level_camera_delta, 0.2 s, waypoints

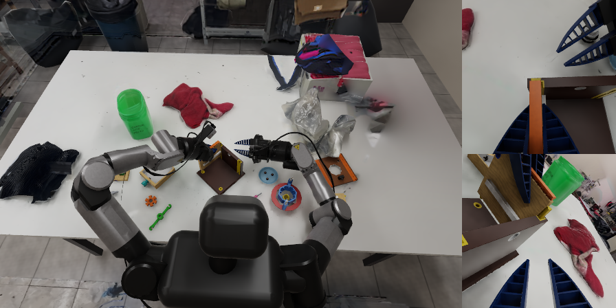R 27 954 671, -90 29 33, 7 -64 76, 23. L -79 928 639, 51 71 48, 70 -1 -72, 12. Camera 1051, 0 83 55, 100 0 0

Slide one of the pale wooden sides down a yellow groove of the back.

R500500500500500500501 L500508499499500500488
